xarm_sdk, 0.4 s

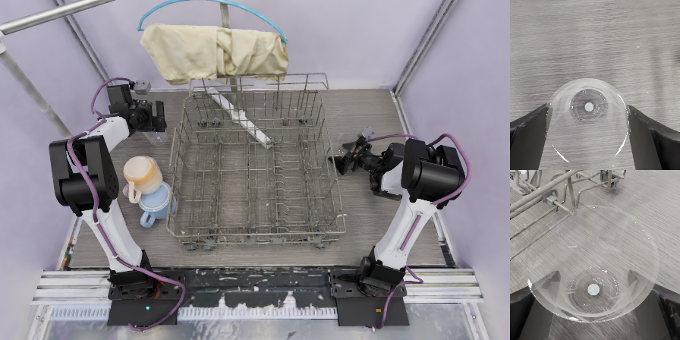R 424 -291 36, 72 67 -16, 68 -73 0, 75. L 524 359 84, 75 -7 -66, -9 -100 0, 82. Camera -112 -6 856, 50 1 -87, -1 -100 -1
right.set_servo_cartesian([424.1, -290.7, 35.8, 180.0, -80.6, 43.2])
right.set_gripper_position(723)
left.set_servo_cartesian([524.4, 359.0, 84.4, 179.6, -48.5, -4.9])
left.set_gripper_position(783)

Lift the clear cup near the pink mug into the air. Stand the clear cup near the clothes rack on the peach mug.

right.set_servo_cartesian([417.9, -294.2, 93.1, 171.3, -83.8, 53.7])
right.set_gripper_position(335)
left.set_servo_cartesian([501.5, 357.3, 136.7, 180.9, -51.0, -6.2])
left.set_gripper_position(393)
